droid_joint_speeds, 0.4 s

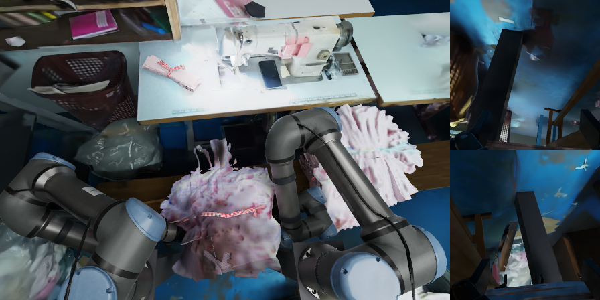R joints -74 -189 -132 45 141 96, 165 -162 -274, -28 73 -62, -96 -19 21, 88. L joints -29 -198 -116 -183 -73 150, 127 79 -297, -8 -76 -65, 98 6 -19, 87. Camera 95 22 792, 38 -4 -92, -4 -100 3

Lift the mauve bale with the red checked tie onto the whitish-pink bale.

[0.01, -0.02, 0.03, 0.00, -0.03, 0.01, 0.00, 0.01, -0.03, 0.01, 0.02, 0.00, 0.01, 0.00]
